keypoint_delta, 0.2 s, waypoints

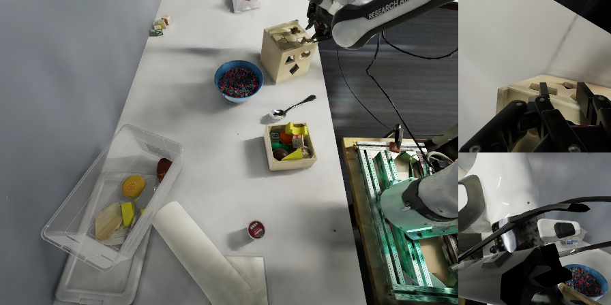R 284 488 726, -5 87 49, 45 46 -76, 36. Camera 627, -2 89 45, 100 2 0

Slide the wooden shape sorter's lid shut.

R510494501500504494497499501
